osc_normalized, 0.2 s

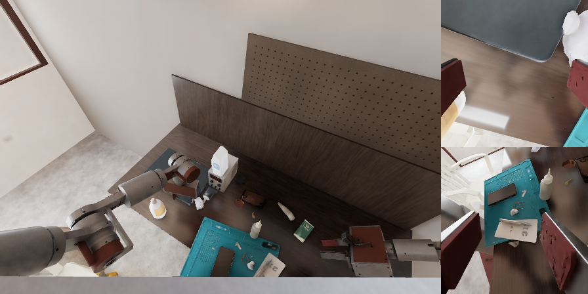R 246 -345 262, 16 78 -60, 79 -47 -39, 45. L 513 165 67, -1 4 -100, -20 -98 -4, 78. Base. Camera 62 -1 981, 64 -1 -76, 0 -100 1

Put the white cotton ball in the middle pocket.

[0.000, 0.000, 0.000, 0.000, 0.000, 0.000, -0.08, 0.298, 0.225, 0.077, -0.047, -0.026, 0.108, -0.85, 0.000, 0.000, 0.000]
